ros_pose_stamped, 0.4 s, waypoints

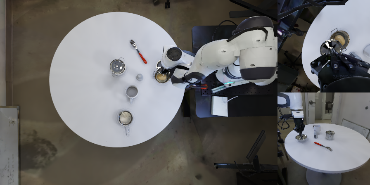R 386 -39 86, 2 -1 -100, 73 68 1, 2. Camera 548 218 1430, 0 -7 -100, -100 2 0
pose: {position: {x: 0.3856, y: -0.0386, z: 0.0862}, orientation: {x: 0.399, y: 0.917, z: -0.001, w: 0.010}}
gripper: {position: 0.0020}

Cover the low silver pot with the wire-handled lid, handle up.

pose: {position: {x: 0.3892, y: 0.0021, z: 0.0858}, orientation: {x: 0.402, y: 0.916, z: 0.002, w: -0.002}}
gripper: {position: 0.0000}
